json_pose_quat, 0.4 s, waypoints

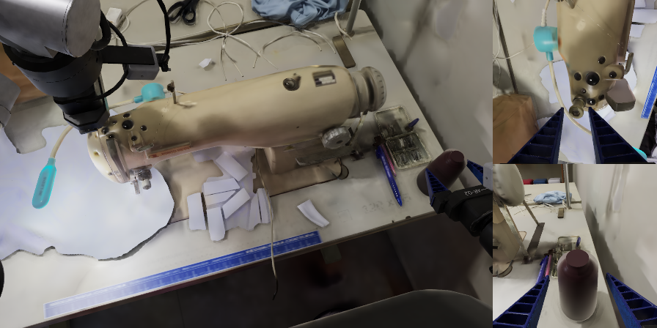R 386 -453 81, 94 -3 -34, -4 -100 0, 81. L 562 138 257, 22 -3 -98, -98 0 -22, 35. Camera 134 20 824, 44 -12 -89, -27 -96 0
{"right": {"position": [0.386, -0.453, 0.081], "rotation": [0.009, 0.820, -0.015, 0.573], "gripper": 0.081}, "left": {"position": [0.562, 0.138, 0.257], "rotation": [0.067, -0.702, 0.703, -0.088], "gripper": 0.035}}

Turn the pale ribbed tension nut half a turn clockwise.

{"right": {"position": [0.335, -0.448, 0.111], "rotation": [0.006, 0.820, -0.011, 0.572], "gripper": 0.082}, "left": {"position": [0.530, 0.137, 0.297], "rotation": [0.065, -0.823, 0.546, -0.140], "gripper": 0.036}}
